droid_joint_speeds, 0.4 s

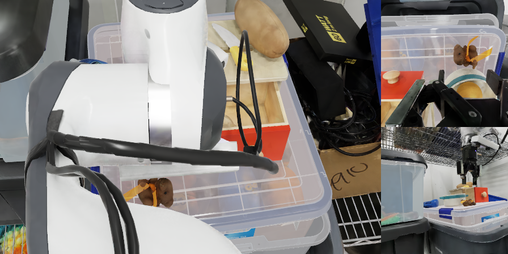R joints 11 0 -11 -110 2 117 -5, 593 4 357, 13 3 -99, -6 100 2, 69. Camera 146 -5 1009, 61 -4 -79, -6 -100 0

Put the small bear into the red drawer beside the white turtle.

[0.02, 0.03, 0.02, -0.01, 0.00, 0.00, 0.01, 0.23]
